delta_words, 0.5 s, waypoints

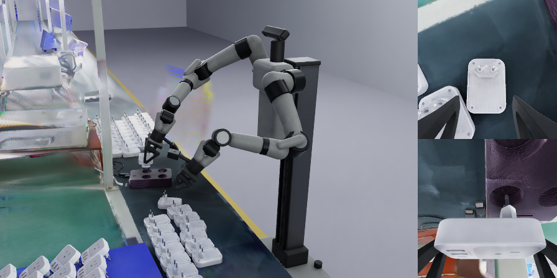R -266 722 1752, -48 88 -6, 11 -1 -99, 82. L -119 731 1499, -64 76 9, 13 -1 99, 53. Camera 819, 0 34 94, 100 0 0

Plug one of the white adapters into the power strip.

R right 3 down 19 away 1 ccw 1 close 41 L right 0 tipaway 0 open 1
